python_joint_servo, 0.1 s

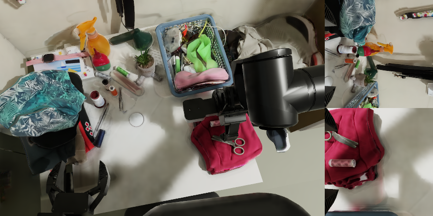R joints -86 -49 92 -138 -55 88 26, 309 -171 125, 1 0 -100, 100 -1 1, 91. L joints 71 9 6 -148 8 -3 -5, 264 218 184, 95 -18 -25, -18 -98 2, 94. Camera 157 29 820, 30 -6 -95, -18 -98 0
right.servo_j([-1.495, -0.858, 1.605, -2.415, -0.953, 1.543, 0.447])
right.gripper.move(0.091)
left.servo_j([1.240, 0.157, 0.113, -2.587, 0.134, -0.047, -0.091])
left.gripper.move(0.094)

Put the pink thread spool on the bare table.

right.servo_j([-1.514, -0.877, 1.689, -2.391, -0.887, 1.472, 0.476])
right.gripper.move(0.048)
